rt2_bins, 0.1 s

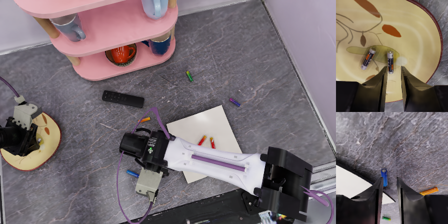R 233 9 34, -3 5 -100, 53 85 3, 20. L 361 410 37, 20 -25 -95, -66 -75 6, 20. Camera 155 13 746, 27 -8 -96, -26 -97 1

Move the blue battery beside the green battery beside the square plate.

0 128 128 127 128 128 128 194 127 128 128 127 129 128 193
